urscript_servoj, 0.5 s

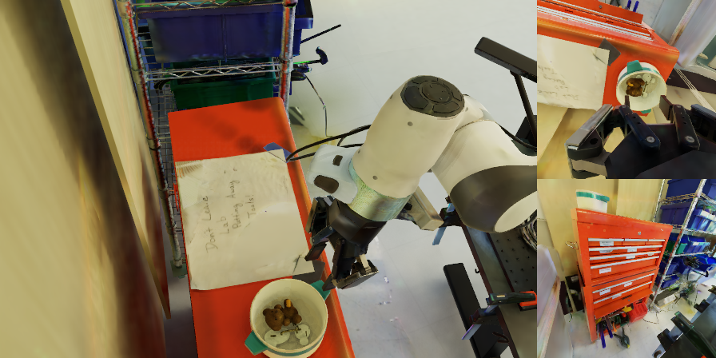R joints 22 27 -7 -80 5 126 -4, 751 218 473, 32 10 -94, -30 96 0, 50. Camera 877 632 1296, -7 -58 -81, -99 11 0
servoj([0.3759, 0.4671, -0.1232, -1.3896, 0.0861, 2.1972, -0.0669])
rq_move(108)

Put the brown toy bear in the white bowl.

servoj([0.3818, 0.4575, -0.1249, -1.4196, 0.0714, 2.2183, -0.0588])
rq_move(110)
